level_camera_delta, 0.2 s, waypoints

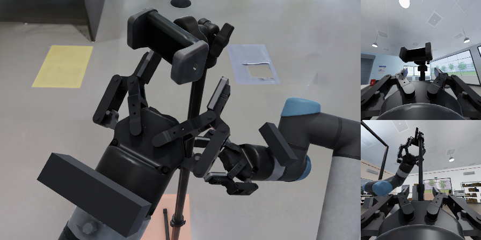R 62 423 266, -83 -49 -27, -30 0 95, 68. L 16 198 236, 43 -51 74, 87 2 -49, 78. Camera 1242, 3 76 64, 100 -4 0

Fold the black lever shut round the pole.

R540524512501500500517 L462532473498540501507
